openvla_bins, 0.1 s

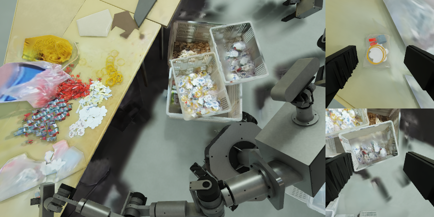R 620 -487 914, -18 -1 98, 9 -100 1, 72. L -590 432 894, -65 21 73, -8 -98 20, 71. Camera 1024, 0 -22 -98

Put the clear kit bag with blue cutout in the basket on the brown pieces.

128 128 128 128 128 128 255 135 126 121 128 128 128 254
